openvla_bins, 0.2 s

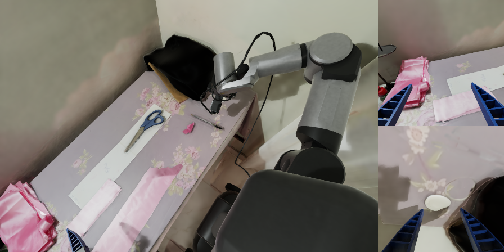R 154 -155 851, 11 7 99, -93 -34 13, 66. L -382 337 486, -62 -59 52, 78 -57 28, 102. Camera 757, 1 -40 -92

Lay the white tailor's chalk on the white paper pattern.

131 127 131 126 133 140 165 128 128 128 128 128 128 255
